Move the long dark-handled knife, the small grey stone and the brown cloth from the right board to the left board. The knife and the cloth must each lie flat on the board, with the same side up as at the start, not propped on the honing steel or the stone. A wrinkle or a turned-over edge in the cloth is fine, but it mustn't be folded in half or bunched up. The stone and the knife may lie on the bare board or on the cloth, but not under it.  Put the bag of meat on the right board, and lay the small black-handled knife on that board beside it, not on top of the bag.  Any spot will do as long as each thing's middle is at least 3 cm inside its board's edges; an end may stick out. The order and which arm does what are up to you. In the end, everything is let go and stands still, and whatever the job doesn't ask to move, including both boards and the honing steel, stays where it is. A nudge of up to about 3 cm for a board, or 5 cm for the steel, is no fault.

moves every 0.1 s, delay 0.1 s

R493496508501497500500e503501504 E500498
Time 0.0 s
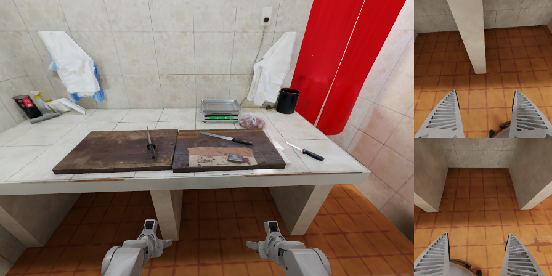C532 R563711352501585553600499500119e555608233 L441711353496585552600504501119e437607232 E500533

R474484528503490501500e512503515
R452469550505479502500e523504531
R443459559505471500500e535503546
R451458554503468496500e544499557
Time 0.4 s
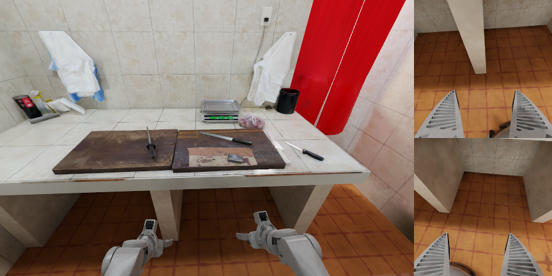C532 R548704363487583555598502521119e560608240 L441711353496585552600504501119e437607232 E500533

R471464540500467492500e551491563
R502472526497470487500e556482563
R535481515494476484500e556474559
R562485509491483483500e552468552
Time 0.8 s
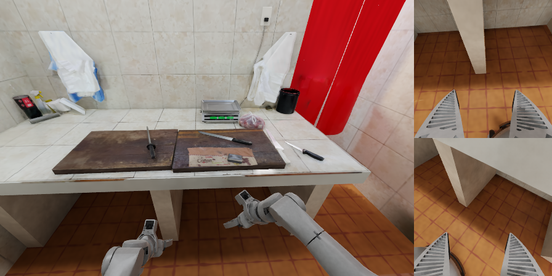C532 R537693372474588539575493565119e581603263 L441711353496585552600504501119e437607232 E500533

R575486505491490483500e545467542
R570486503493495486500e536471529
R549489503496498492500e522480517
R523494503498500497500e510491508
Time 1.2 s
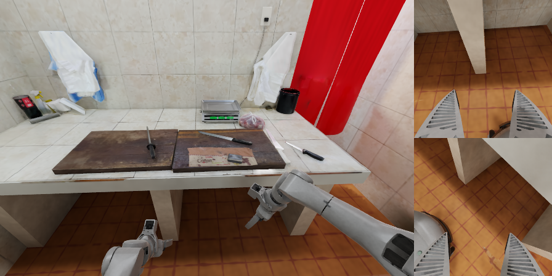C532 R559690372486595528567489574119e594594275 L441711353496585552600504501119e437607232 E500533

R506498501
hold
hold
hold
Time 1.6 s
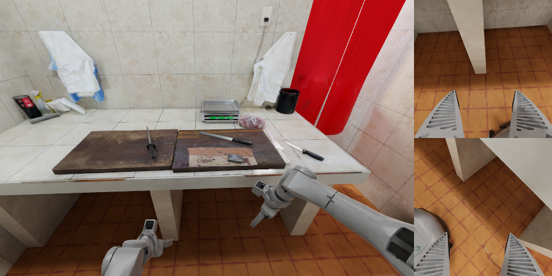C532 R562689373487595527567488574119e596592277 L441711353496585552600504501119e437607232 E500533

hold
hold
R498500500500499500500e500499501
R490497504501497500500e501497505
R480491509501494502500e502493510
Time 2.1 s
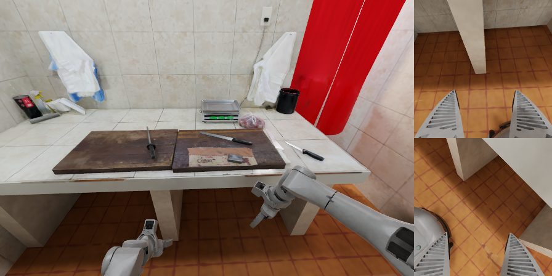C532 R561689372487596526565489575119e597591278 L441711353496585552600504501119e437607232 E500533

R472484516502491503500e503489516
R467479518503489503500e505484520
R464476518503488503500e506480523
R465472519504487503500e508476525
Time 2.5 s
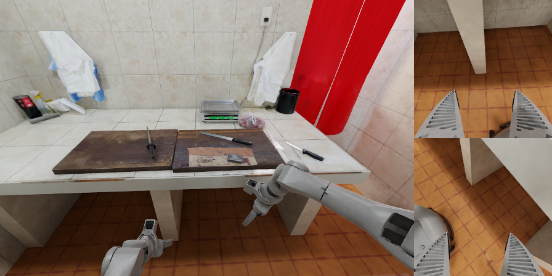C532 R548685374479595523554491584119e598586285 L441711353496585552600504501119e437607232 E500533

R467470519503486504500e509471526
R473468517503487503500e511467527
R480467515502488503500e512462526
R488466514502490503500e514459523
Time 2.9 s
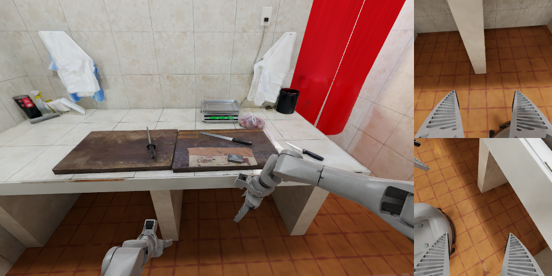C532 R537678375472594519540494591119e601576293 L441711353496585552600504501119e437607232 E500533

R497464515502492503500e515456520
R505463515502495502500e515454517
R512462516501498502500e516453513
R517461518501500503500e516452508
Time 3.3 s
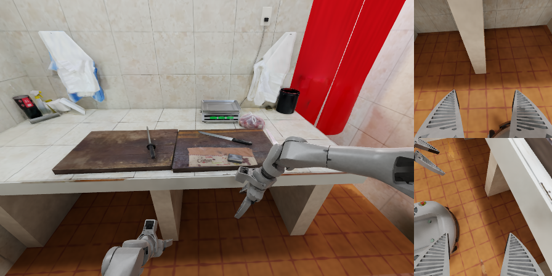C532 R538667374468594513531498595119e608557299 L441711353496585552600504501119e437607232 E500533

R521460519502502504500e517453503
R522458520503504504500e517455499
R523457521503505504500e515458496
R522458521504506505500e514461493
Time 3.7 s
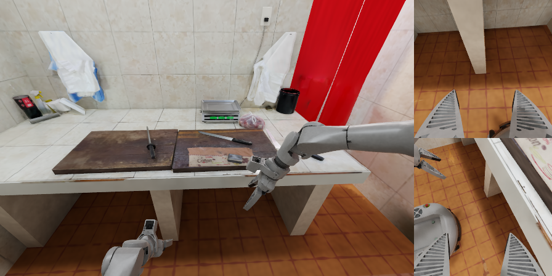C532 R548655377464592513536501593119e614541300 L441711353496585552600504501119e437607232 E500533

R522460521504507506500e513465490
R520462521504507505500e511470490
R517465519504506505500e509475490
R514471516504505504500e508480491
